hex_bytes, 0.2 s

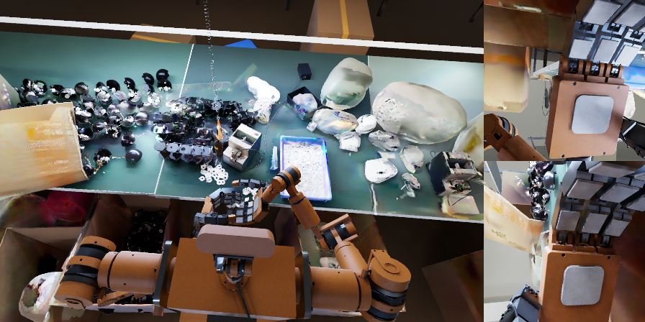R -16 1166 524, -92 -30 24, 38 -57 73, 114, tips -130 -32 146, -226 -161 107, -204 -194 104, -175 -220 94. L -10 1156 419, 93 -15 -34, 33 75 57, 111, tips -132 43 140, -204 168 110, -179 197 109, -150 222 99. Camera 1269, 2 86 52, 100 -2 0

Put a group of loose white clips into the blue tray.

8008008008008008000008008008008008008008008008008008008008147EF7FB80C80E7FC15E800800800800800800800800800800800800
